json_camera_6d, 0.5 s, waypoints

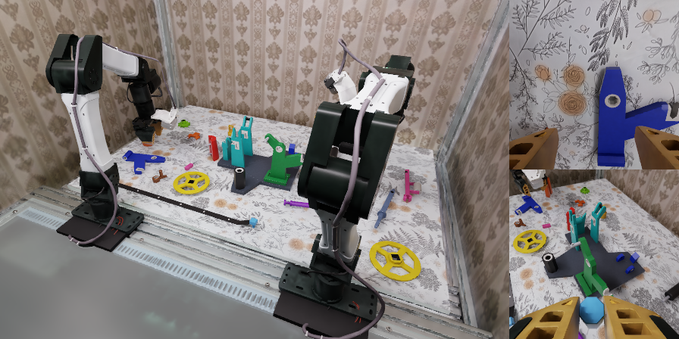R 164 -123 726, -54 -3 84, 77 -41 49, 15. L -349 -112 1043, 6 79 61, -15 61 -77, 56. Camera 598, 0 -82 -58
{"right": {"position": [0.164, -0.123, 0.726], "rotation": [-0.333, -0.911, -0.244, 0.770, -0.412, 0.488], "gripper": 0.015}, "left": {"position": [-0.349, -0.112, 1.043], "rotation": [0.986, 0.044, -0.160, -0.153, 0.614, -0.774], "gripper": 0.056}}

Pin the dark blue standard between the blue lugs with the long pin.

{"right": {"position": [0.160, -0.115, 0.725], "rotation": [-0.298, -0.926, -0.231, 0.763, -0.376, 0.526], "gripper": 0.000}, "left": {"position": [-0.359, -0.086, 1.048], "rotation": [0.988, 0.075, -0.137, -0.155, 0.568, -0.808], "gripper": 0.057}}
